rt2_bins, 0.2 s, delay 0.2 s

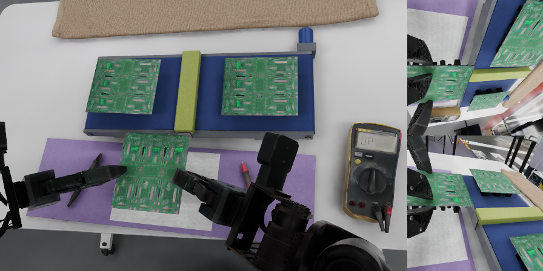R 321 -39 101, 46 69 -55, -2 -62 -79, 12. L 325 84 98, 40 -73 -55, -4 -62 79, 15. Camera 156 -200 752, 34 18 -92, 7 -98 -17

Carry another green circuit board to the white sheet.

0 128 128 117 128 127 128 255 128 128 117 128 128 128 255
